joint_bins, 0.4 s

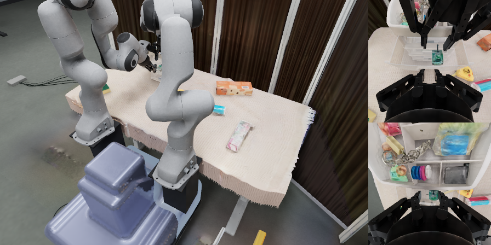R joints 38 20 -1 -107 14 130 -14, 488 169 189, -7 18 -98, -3 -98 -18, 49. L joints -7 -9 -12 -174 -25 201 -37, 417 188 151, 58 -2 -82, -3 -100 0, 26. Camera -586 -591 875, 64 35 -68, 49 -87 0

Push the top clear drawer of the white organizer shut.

123 130 127 153 125 104 128 146 135 146 127 150 123 125 139 77
